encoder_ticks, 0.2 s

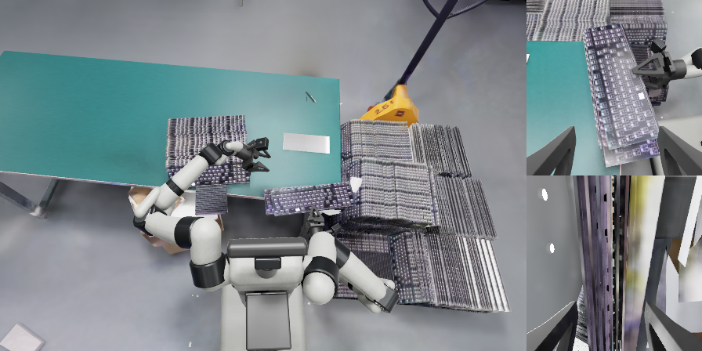R joints 37 66 -23 -125 129 -31 -44, 336 -231 10, 100 4 -1, -1 0 -100, 49. L joints -37 46 -32 -124 27 35 -63, 422 -21 290, -10 -80 -59, -99 12 0, 58. Camera -192 25 1299, 48 -3 -87, -3 -100 1
2474,2796,1782,626,3519,1694,1549,49,1622,2575,1683,641,2359,2448,1327,58

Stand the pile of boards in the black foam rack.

2482,2743,1832,639,3471,1732,1602,50,1622,2575,1683,641,2359,2448,1327,59
